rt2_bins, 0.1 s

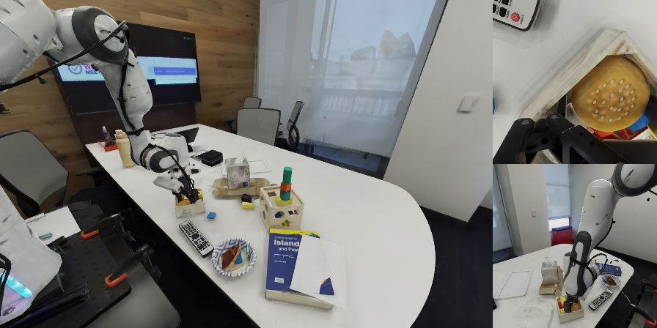R 492 153 33, 0 0 -100, -20 98 0, 78. Camera 114 -529 591, 70 57 -43, 63 -77 -1

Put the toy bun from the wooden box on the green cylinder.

0 128 128 128 128 128 128 143
